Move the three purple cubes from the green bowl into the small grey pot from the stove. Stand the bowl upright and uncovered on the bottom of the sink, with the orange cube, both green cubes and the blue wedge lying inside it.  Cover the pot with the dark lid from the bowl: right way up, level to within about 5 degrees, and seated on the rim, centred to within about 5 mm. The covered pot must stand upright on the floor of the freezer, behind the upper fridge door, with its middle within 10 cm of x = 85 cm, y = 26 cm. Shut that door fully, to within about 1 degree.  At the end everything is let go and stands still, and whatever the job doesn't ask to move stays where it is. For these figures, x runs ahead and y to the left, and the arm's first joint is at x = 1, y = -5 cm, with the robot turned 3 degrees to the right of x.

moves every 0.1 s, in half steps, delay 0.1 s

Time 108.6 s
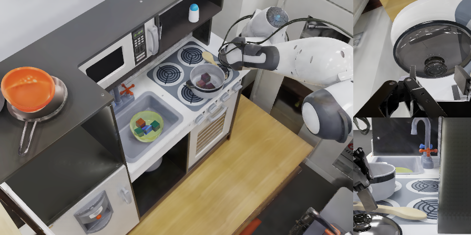C556 R554747498480587546408500460055e593650364

R500498498500500500460
R500498498500500500460
R500498498500500500467
R500500498500500500469
R506478492500500500469
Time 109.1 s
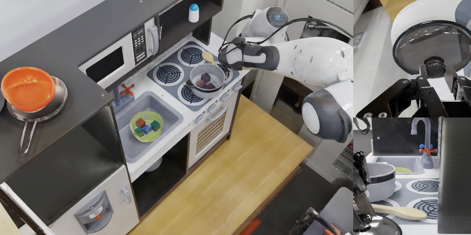C556 R554747498480587546408500460031e593649363

R511458487500500500469
R509426478
R508398470
R500392458
R493394446
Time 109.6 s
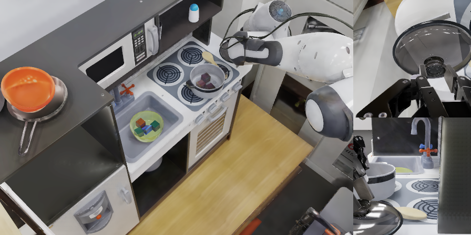C556 R555738499480586548408501460031e593645362

R478418431494496500490
R467440420494494500490
R455466409496492500490
R447484403496490498490
R447494407498490498490
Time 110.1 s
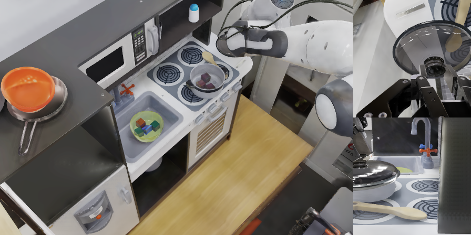C556 R549725491478586545410500457031e592632355

R443494411500490500490
R443494413502490500490
R441492412502488500490
R456490429504492502490
R456490431504492502490
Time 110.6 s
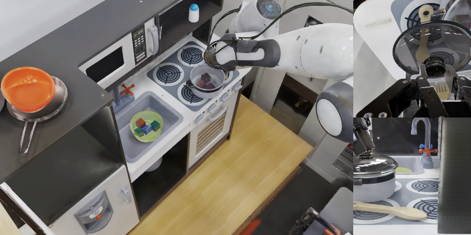C556 R537726477476587542413500451031e589626349

R460490436504492502490
R462490438504492502490
R465488444504492502490
R471492452504494502490
R478496459
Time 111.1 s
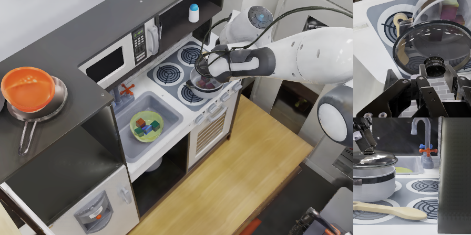C556 R529727468474587541415500447031e587622346

R482498467
R488498473504498502490
R491500479
R495502484
R497504488
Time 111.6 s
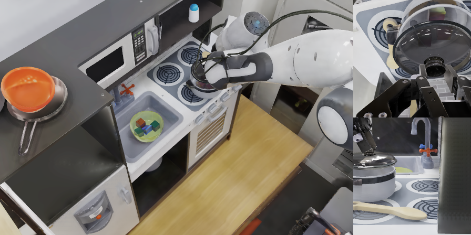C556 R526728464474588541416500446031e586622344

R495508488
R493506490
R492504494
R492500496
R494498498
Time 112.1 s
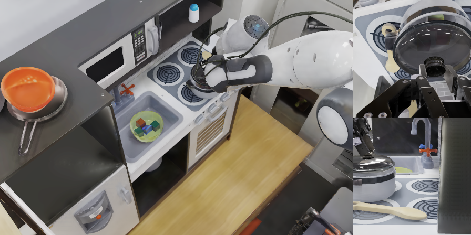C556 R527730463474588540416500445031e586622344

R494498498
R492498498
R494498498
hold
hold
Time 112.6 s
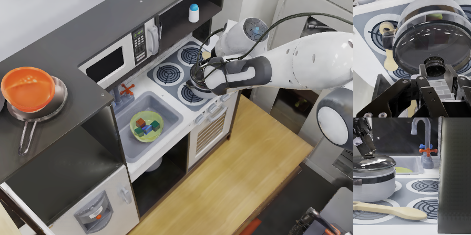C556 R525730463473587542416500445031e586622344

hold
hold
hold
hold
hold
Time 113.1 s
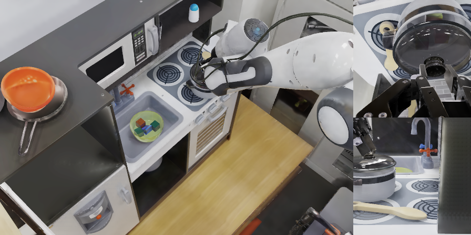C556 R526730463473586542416500446031e586622344

hold
hold
R500498496
R500498494
R502498494
R502498494
R502500494
R502500494
R502500496
R502498496
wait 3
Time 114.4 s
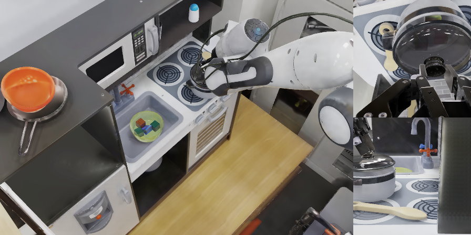C556 R526730462473586542416500445031e587621344

R500506500
R500510500
R500512502
R498512502
R498512504
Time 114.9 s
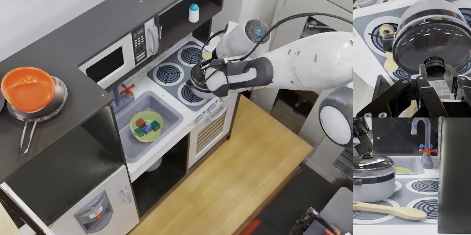C556 R526730462473587542416500445031e587621344

R498514504
R498514506
R498514506
R496516508
R496516508
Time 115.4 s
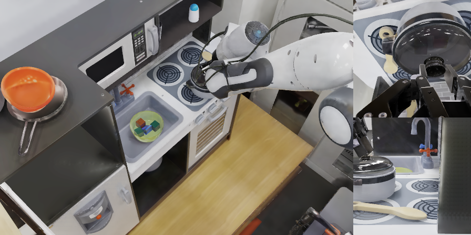C556 R526731461473587542416501445031e587621344

R495516510
R495514510
R495514512
R495512512
R495512512
R495512512
R495510512
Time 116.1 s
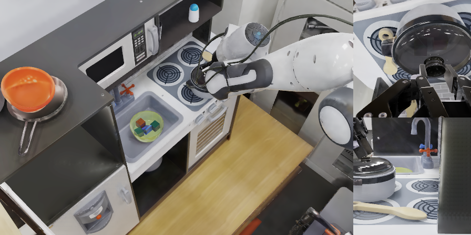C556 R526732461473587542416501445031e587621344

R495510510
R498510508
R498510506
R500508502
R500506500
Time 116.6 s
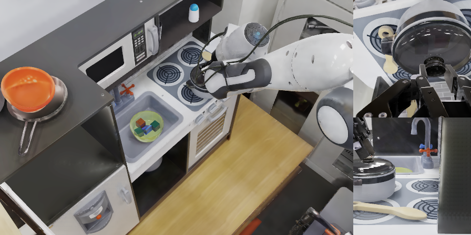C556 R526733462473586543416500445031e586622345

hold
R500500496
R500500496
R500500496
R500500496
R500500496
R500500496
R500500496
R500500496
R500498496498498500519
R500498496498498500519
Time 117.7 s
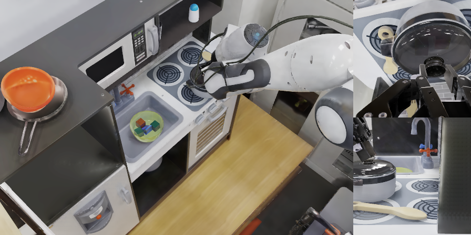C556 R526733463473586543416500445031e586623346

R500498496498498500519
R500494500500500500512
R500490502
R500490504
R504474498
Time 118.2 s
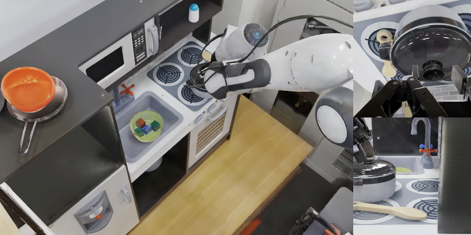C556 R526734462473587541417500445050e586623346

R506456492
R515450491502490502500
R523454489502480502500
R535468492500466502500
R546480495500458502500
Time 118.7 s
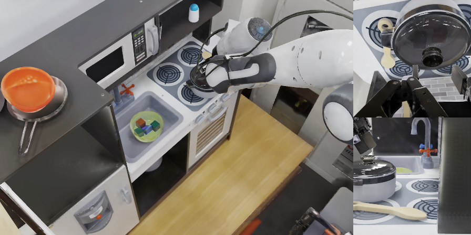C556 R526729463469586541420500440050e590621346

R548488499500452504500
R546490501500448504500
R538492504502448504500
R532494508502448506500
R523500513504448506500
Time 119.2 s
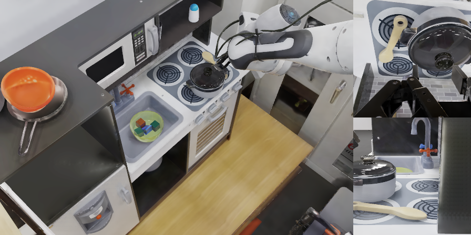C556 R535726463456585529443498418050e606620350

R521506519502446508500
R521512521502446508500
R523516525502448508500
R523520525504448508506
R525524525504448508506
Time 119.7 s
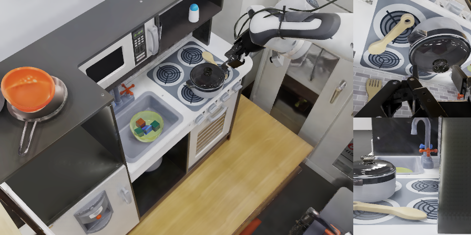C556 R540725464445583512475497403051e617625355

R525528525504448506508
R527532526504448504500
R527534526504450504507
R523534523502456502505
R521536523502464500500
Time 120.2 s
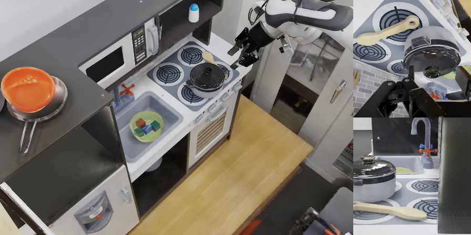C556 R545726466440580493509498400062e622635362

R513532521502476498500
R511532519502480498500
R511532515502478496500
R513534515502474496500
R515534515502476496500
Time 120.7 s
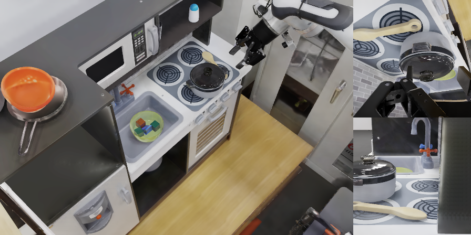C556 R548728467439577483527500404064e622645366

R509534517500484494500
R505532514500492492500
R501530512500496492500
R502528508501498490500
R504526506501500490500
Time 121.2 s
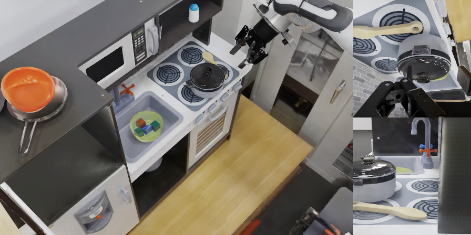C556 R549728468439576478535501406064e620652368

R504526506501500490500
R504524504500500492500
R502518502498502494500
R504510502498502496500
R504504500
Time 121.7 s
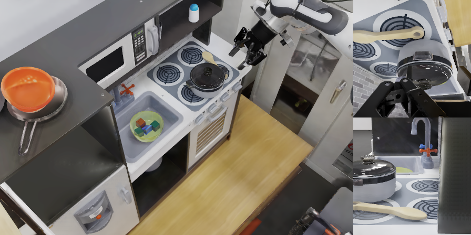C556 R549732469441578478536501407064e619654369

R504498500
R504498500
R502498498
hold
hold
